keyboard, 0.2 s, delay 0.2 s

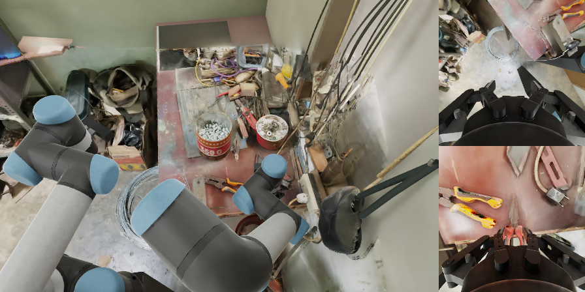R 168 1059 396, 0 100 -1, 100 0 -1, 43. L -367 795 388, 0 100 -4, 83 -3 -56, 85. Camera 1098, 0 86 52, 100 0 0

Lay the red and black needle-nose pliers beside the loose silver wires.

R> a39 r35 w11 x40
